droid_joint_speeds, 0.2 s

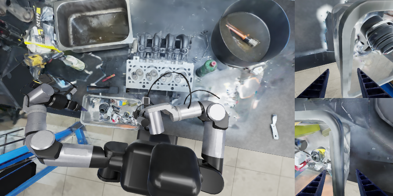R joints -94 -20 63 -113 -82 80 18, 193 147 109, 1 33 -94, 6 -94 -33, 54. L joints -19 113 -49 -72 139 87 124, 159 524 105, -20 -37 -91, 7 -93 37, 53. Camera 281 62 1006, 2 6 -100, 16 -99 -6

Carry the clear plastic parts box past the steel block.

[-0.15, -0.16, -0.28, -0.13, -0.30, 0.18, 0.04, 0.48, -0.15, -0.06, 0.23, 0.43, -0.19, 0.52, 0.01, 0.47]
